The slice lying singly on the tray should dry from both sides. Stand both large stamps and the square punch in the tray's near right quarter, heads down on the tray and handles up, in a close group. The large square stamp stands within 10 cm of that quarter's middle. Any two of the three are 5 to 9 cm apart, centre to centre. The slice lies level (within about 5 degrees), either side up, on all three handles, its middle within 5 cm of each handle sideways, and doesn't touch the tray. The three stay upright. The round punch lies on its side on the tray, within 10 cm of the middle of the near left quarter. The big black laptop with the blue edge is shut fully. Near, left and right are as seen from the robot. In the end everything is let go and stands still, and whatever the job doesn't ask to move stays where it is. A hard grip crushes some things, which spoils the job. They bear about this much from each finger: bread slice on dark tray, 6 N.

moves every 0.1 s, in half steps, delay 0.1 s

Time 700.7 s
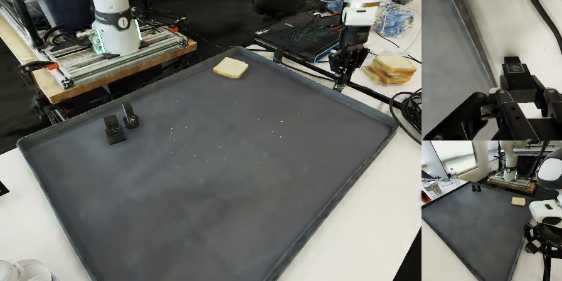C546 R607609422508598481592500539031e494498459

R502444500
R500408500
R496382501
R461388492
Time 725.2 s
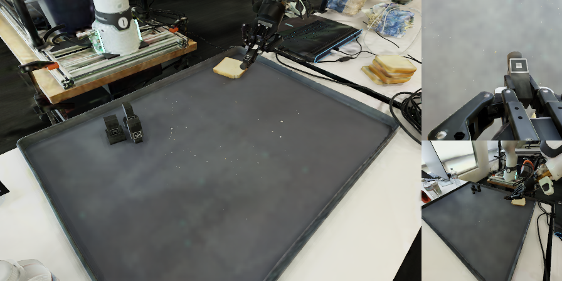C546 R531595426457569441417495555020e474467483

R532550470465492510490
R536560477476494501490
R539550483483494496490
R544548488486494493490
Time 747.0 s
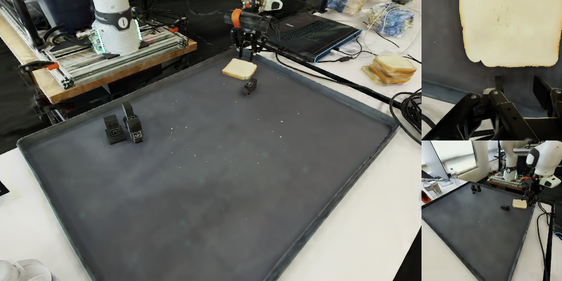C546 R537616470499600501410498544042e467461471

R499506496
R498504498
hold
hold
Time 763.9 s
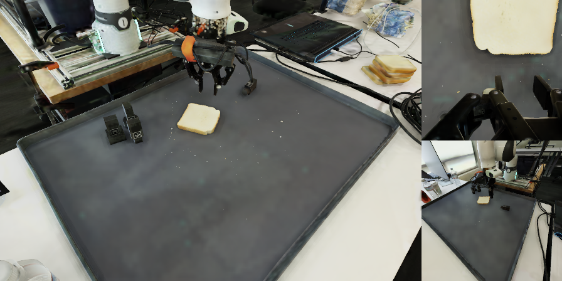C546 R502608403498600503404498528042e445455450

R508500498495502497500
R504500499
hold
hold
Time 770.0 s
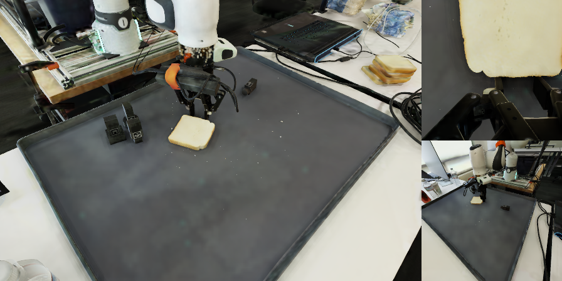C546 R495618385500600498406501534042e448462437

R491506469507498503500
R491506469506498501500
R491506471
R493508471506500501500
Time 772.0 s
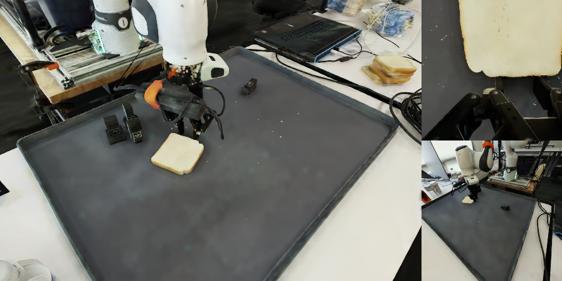C546 R489618366499600497409500542042e445466430

R495506477506500499500
R495506477506500499500
R494506475508500498500
R494504475508500500500
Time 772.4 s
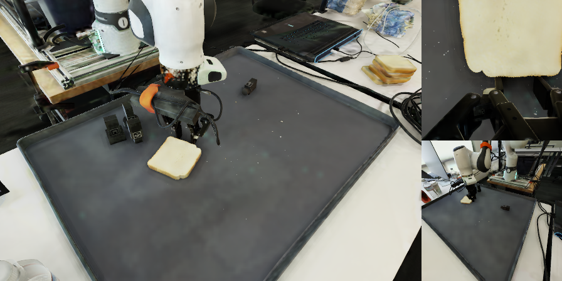C546 R488618363499600497410501543042e445467429

R494504475508502500500
R495504477508500498500
R498506482508500498500
R498506484508500498500
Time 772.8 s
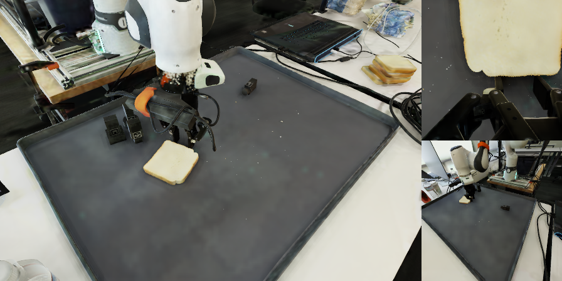C546 R486618359499600497411500545042e444468428

R498504484508500498500
R499504486508500498500
R500502490508500498500
R501502494508498498500
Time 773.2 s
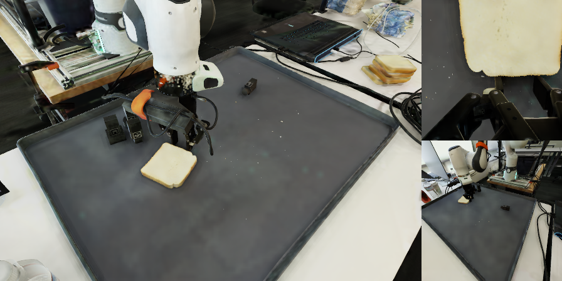C546 R486618357499600497411500546042e444469427

R502502498508498498500
R502504500508498498500
R502504500508498498500
R502504502508498498500
R502504502508498498500
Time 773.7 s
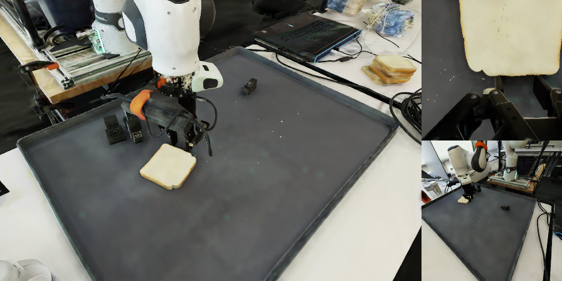C546 R485617357499600498411500546042e444469427

R504504499506496499500
R504504499
R504502501
R504502501
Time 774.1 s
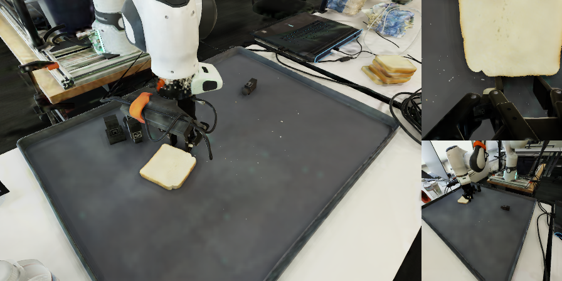C546 R486618356499600501411499545042e444469426

hold
hold
hold
hold
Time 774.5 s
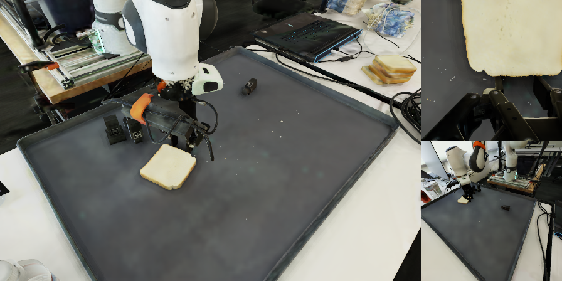C546 R486618357499600501411499545042e444470425

hold
R498500502
R498502502
R497504497
R494504491500498500500
R492504483500500500500
R493504477500502500500
R492504473500504500500
R494504473500506500500
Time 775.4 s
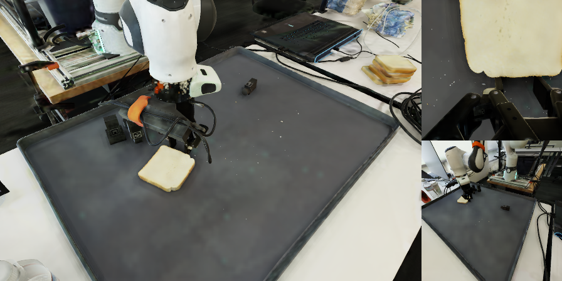C546 R485618354499600501411499545042e444470425

R494506473500506500500
R494506473500506500500
R492506473500508500500
R491506471498508500500
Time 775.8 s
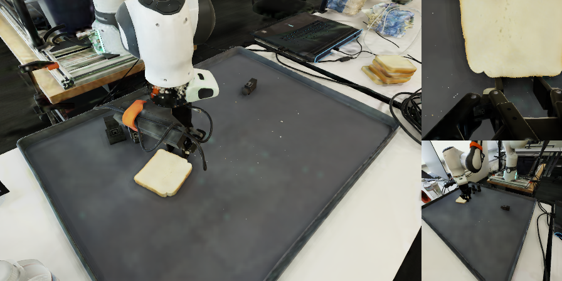C546 R484618351500600501412499548042e443471423

R489506472498508500500
R489506472498508500500
R488506472500508502500
R487504470500508502500
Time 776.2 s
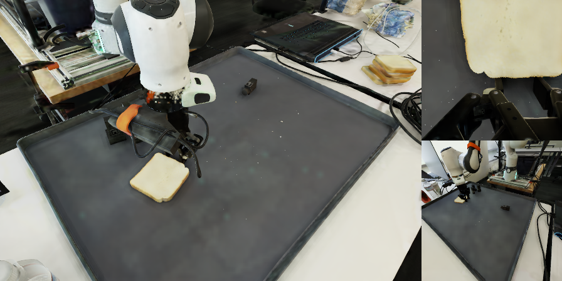C546 R482619348500600501414500550042e442473422

R487504468500510502500
R487504468498510502500
R487504470498510502500
R487504470498510502500
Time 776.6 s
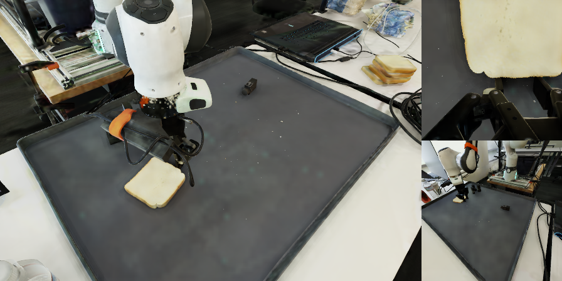C546 R481619344500600501415500553042e442474420

R488504472498510502500
R487504470498510502500
R485504471498512502500
R485504471500512502500
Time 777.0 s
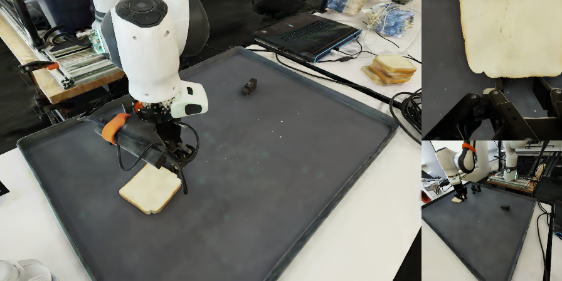C546 R479619340500600501416500555042e442475419

R485506471500512502500
R485506469498512502500
R485506469498512502500
R485504471498512502500
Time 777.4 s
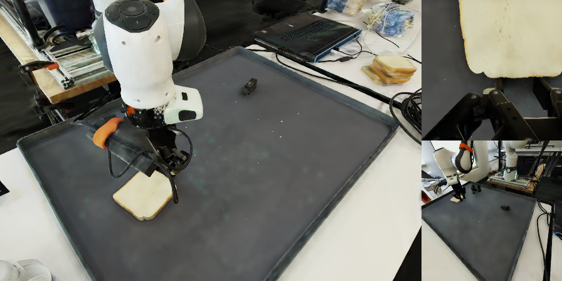C546 R477619337501600501418500558042e441477418

R485504471498512502500
R485504471498512502500
R485504469498512502500
R483504469498512502500
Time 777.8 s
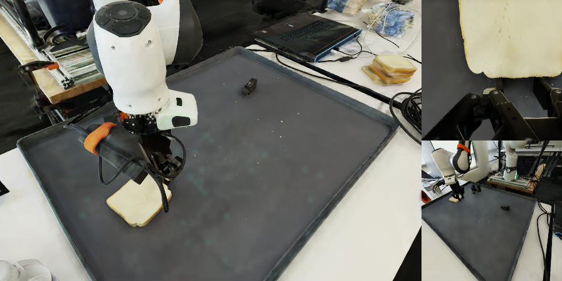C546 R475619333501600501420500560042e440478416

R483504469500512502500
R483504469500512502500
R483504469498512502500
R483504469498512502500
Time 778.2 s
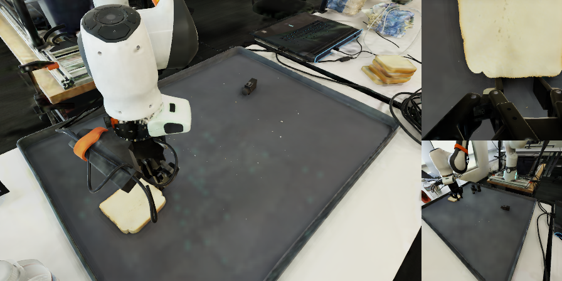C546 R472618329501600501422500563042e439479415

R483506471498512502500
R483506471498512502500
R483504469498512502500
R481504470499512504500
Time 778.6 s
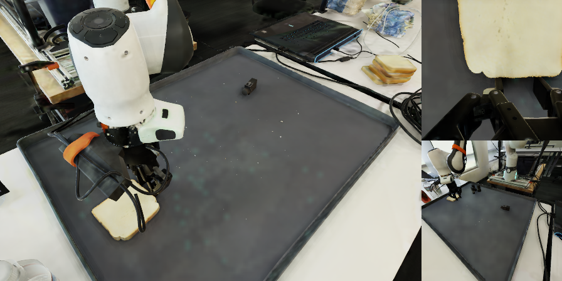C546 R470619326501600501424500565042e439481413

R481504470499512504500
R481502470499512504500
R483502469500512502500
R483502471500512502500
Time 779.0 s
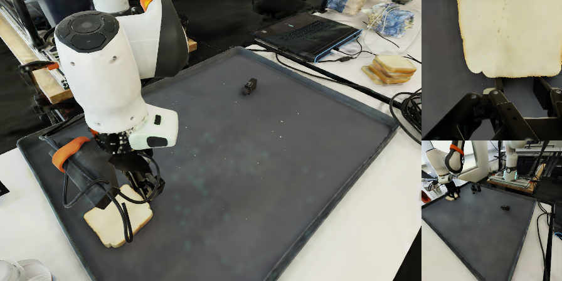C546 R468618322501600501426500568042e438482412

R484504475498512502500
R487504478498510502500
R487504480498510502500
R487502480498510502500
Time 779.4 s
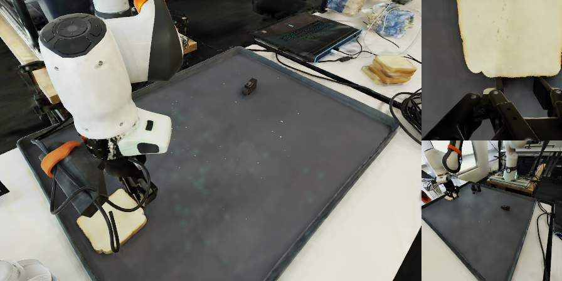C546 R466618320501600501428500570042e437484411

R490502482499510504500
R493500487499508504500
R496500491499506504500
R498500492498506502500
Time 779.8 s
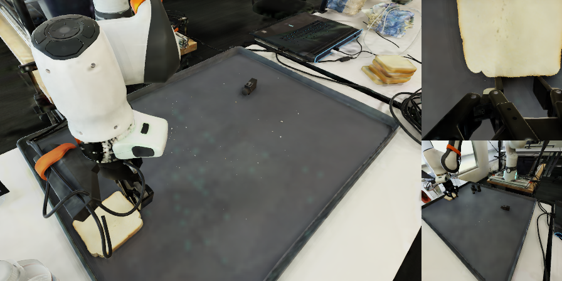C546 R465618318501600501429500571042e437484411

R497502495498506502500
R497502495499506504500
R497502495499506504500
R497502495499506504500
R497502495
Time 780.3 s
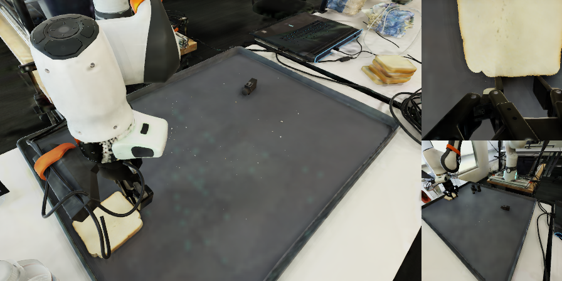C546 R465618318501600501430500572042e437484411

R499502496
hold
hold
hold
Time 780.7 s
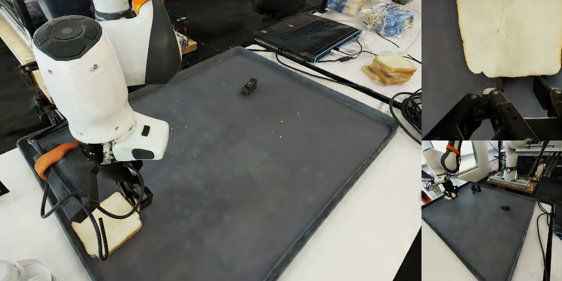C546 R465618318500600501432500573042e438485411

hold
R496500501
hold
hold
hold
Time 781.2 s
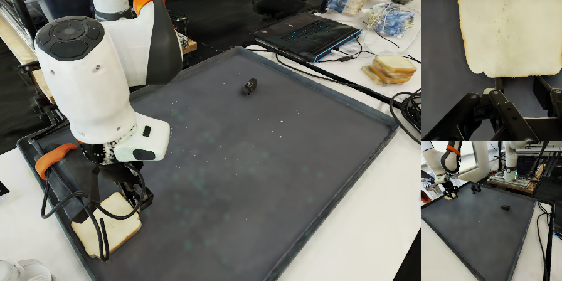C546 R465618317499600500431499573042e438485411

hold
R501490504
R506480507
R507470505488500511500
R509462502479500523500
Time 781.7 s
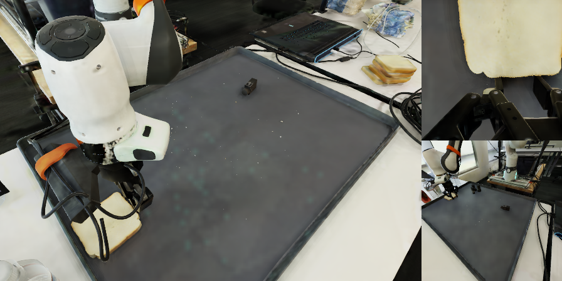C546 R464618317498600500431499573042e440484412

R513456501468498532500
R517454504462498533500
R514456509462498531500
R509458512463500529500
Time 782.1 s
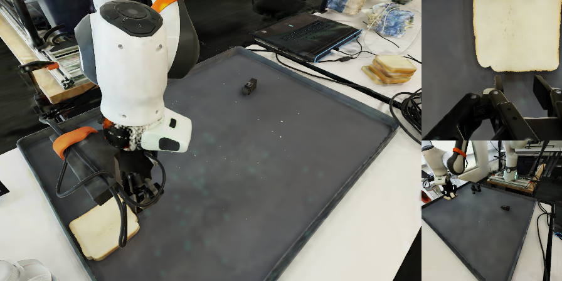C546 R466612315478596484431497572042e448482416

R501468514470520513460
R499478515474540496460
R497486513470576476462
R494490512461604466472
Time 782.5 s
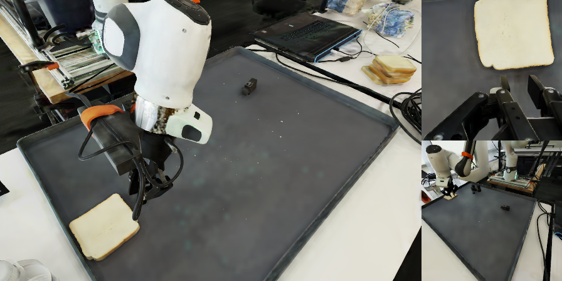C546 R467609315469592475445504583020e456481422

R497494513458624458481
R503496514455634455489
R509500512452636453500
R509504510452638453500
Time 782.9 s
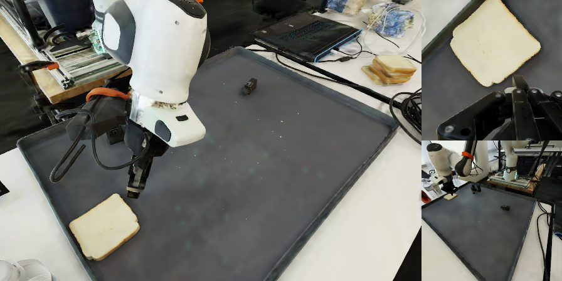C546 R466608315469592475511530595001e460481425

R506506507460616460500
R503508505466594467500
R500506502477558479500
R498506502487532487500
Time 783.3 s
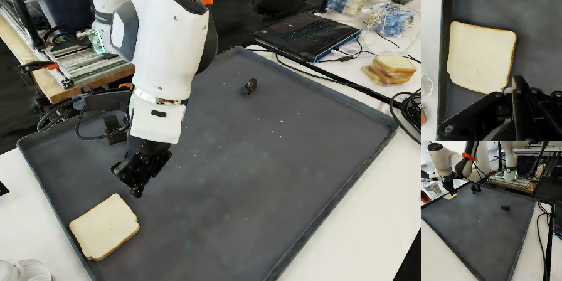C546 R467608316470592475561539569001e465482427

R498504502492514492500
R498504502494506493500
R500502502496504493500
R500504502496502493500
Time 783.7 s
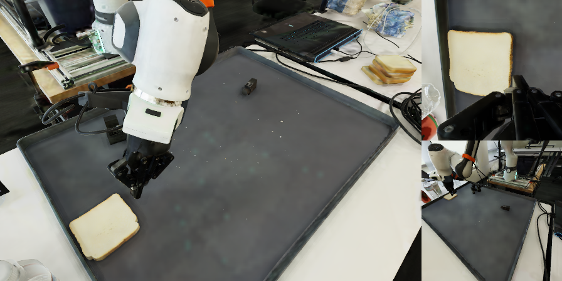C546 R466608316470592474566539564001e466482428

R501504504497500495500
R499502504
R501500504
R501498504
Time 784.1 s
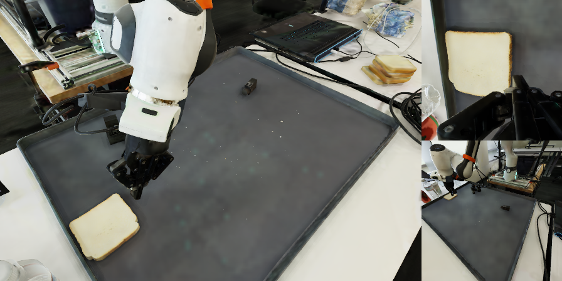C546 R466609316472592473567539563001e466482428

R500496502
R500496502
R500496502
R497506503
R492516502
R492524502
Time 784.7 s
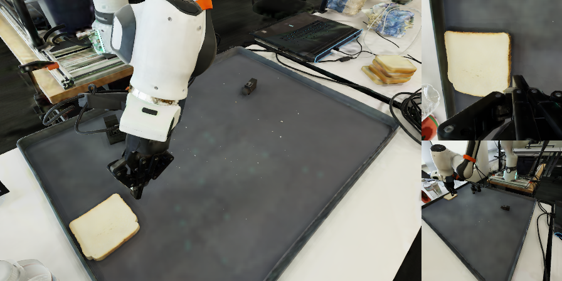C546 R466609317472592473567539563001e466482428

R494530501
R497530497
R499532494
R503532493
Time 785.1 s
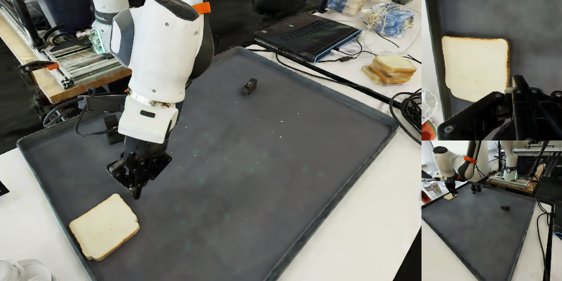C546 R465612318472592473566539563001e467483428

R503530493
R502528491
R504528491
R504526491
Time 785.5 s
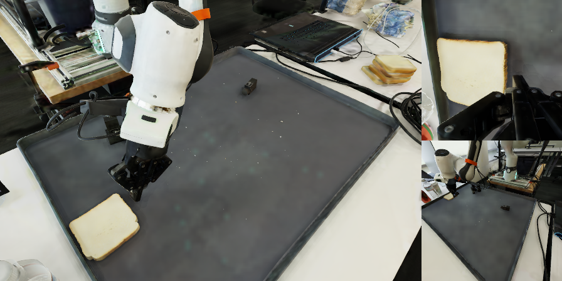C546 R465614318471592473566539564001e467484427

R504524489
R504520489
R504518489
R506514488
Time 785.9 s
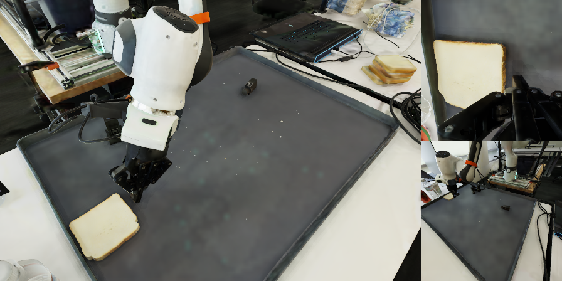C546 R465615318471592473566539564001e467485427

R506514488
R506514488
R506514488
R505512487
R503508487
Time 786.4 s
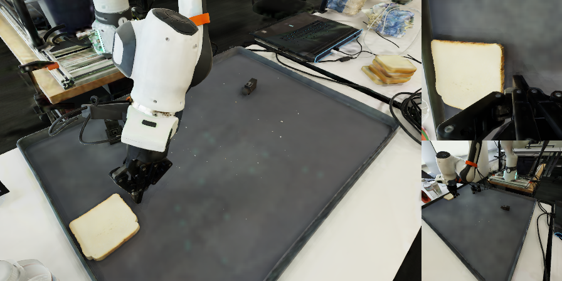C546 R465617318472592473566539564001e467486426

R502504491
R501502496
hold
hold
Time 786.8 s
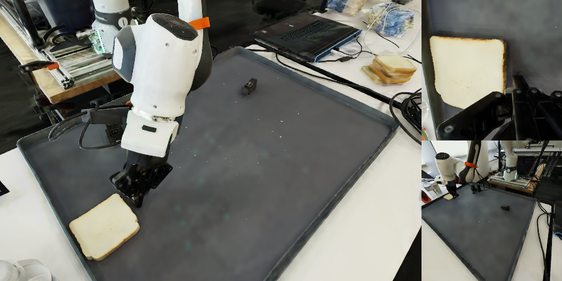C546 R465617316472592473566539564001e467487425

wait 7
R498500502
R498502502
R496504501
R493506497
R491506496
R490506494
R490504492
